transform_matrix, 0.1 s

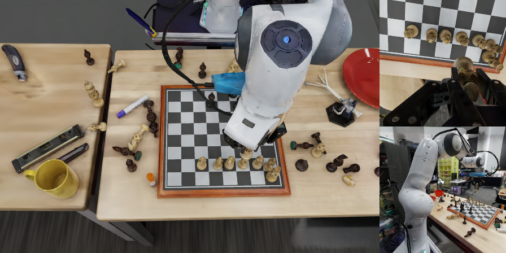R 679 -12 199, 2 3 -100, -13 99 2, 25. Camera 947 -159 844, -45 1 -89, 2 100 1
matrix: -0.992 -0.126 0.023 0.679 -0.126 0.992 0.026 -0.012 -0.026 0.023 -0.999 0.199; gripper: 0.025

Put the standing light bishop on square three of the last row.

matrix: -1.000 -0.008 0.001 0.700 -0.008 1.000 -0.001 0.006 -0.001 -0.001 -1.000 0.145; gripper: 0.000
